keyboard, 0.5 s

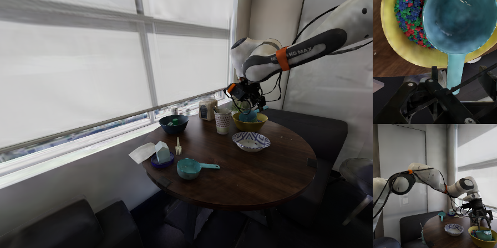R 363 232 734, 45 86 24, -17 -19 97, 57. Camera 354, -3 38 92, 100 7 0

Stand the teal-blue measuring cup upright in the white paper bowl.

> d4 f9 w2 x5
